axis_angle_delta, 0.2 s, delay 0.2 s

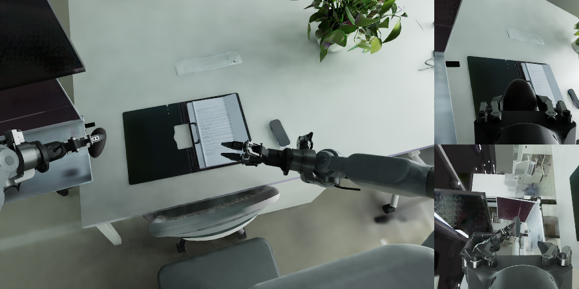R 466 -91 291, 43 90 1, 6 -2 -100, 84. L 617 263 262, 43 -64 -63, -28 -76 58, 58. Camera 121 23 1092, 41 -11 -90, -27 -96 0

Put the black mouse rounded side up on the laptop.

right position: 0.0 0.0 0.0; gripper: 8.5
left position: 2.5 9.8 -1.8; rotation: 0.96 -0.29 0.03 21.8; gripper: 1.6
